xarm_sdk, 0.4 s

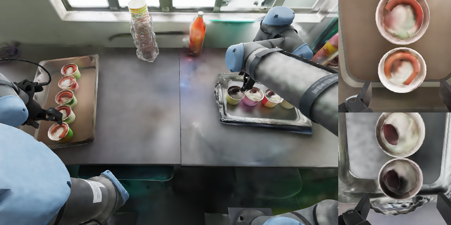R 576 -319 142, 0 0 -100, -100 10 0, 87. L 369 497 118, 0 0 -100, 17 -99 0, 88. Camera 76 -3 748, 49 1 -87, 1 -100 -1
right.set_servo_cartesian([576.0, -319.4, 141.6, -179.8, 0.1, -95.5])
right.set_gripper_position(845)
left.set_servo_cartesian([368.7, 496.7, 118.0, 179.9, -0.2, 9.8])
left.set_gripper_position(850)

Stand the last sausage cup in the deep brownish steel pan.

right.set_servo_cartesian([576.0, -319.6, 141.6, -179.8, 0.2, -95.5])
right.set_gripper_position(850)
left.set_servo_cartesian([368.8, 496.5, 131.5, 179.9, -0.1, 9.8])
